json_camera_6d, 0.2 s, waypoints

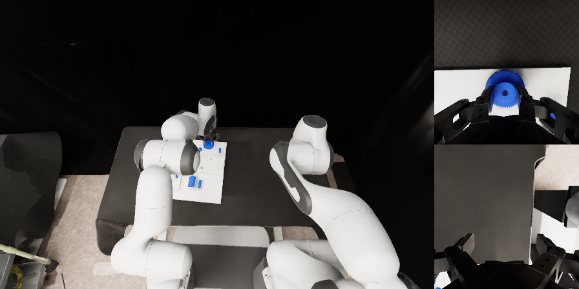R 292 124 1004, -1 60 80, -1 80 -60, 85. L -49 -15 1428, 0 57 82, 99 9 -6, 31. Camera 1202, 0 -57 -82
{"right": {"position": [0.292, 0.124, 1.004], "rotation": [1.000, 0.015, -0.003, -0.014, 0.802, -0.597], "gripper": 0.085}, "left": {"position": [-0.049, -0.015, 1.428], "rotation": [0.103, -0.816, 0.568, 0.995, 0.087, -0.056], "gripper": 0.031}}

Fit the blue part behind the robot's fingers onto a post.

{"right": {"position": [0.292, 0.124, 1.004], "rotation": [1.000, 0.015, -0.003, -0.014, 0.802, -0.597], "gripper": 0.085}, "left": {"position": [-0.070, -0.029, 1.398], "rotation": [0.103, -0.817, 0.568, 0.995, 0.086, -0.056], "gripper": 0.000}}
